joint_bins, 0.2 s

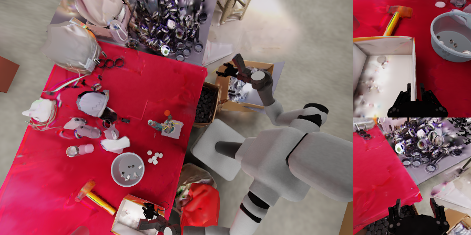R joints -8 12 16 -127 10 66 5, 455 -349 195, 80 -8 -59, -11 -99 -1, 70. L joints 36 41 -43 -86 -37 32 -21, 320 684 90, 73 23 -65, 30 -95 -1, 21. Camera 425 195 1119, 8 -11 -99, -80 -60 0

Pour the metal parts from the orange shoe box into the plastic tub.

128 128 128 128 128 128 128 255 134 127 118 119 126 135 126 105
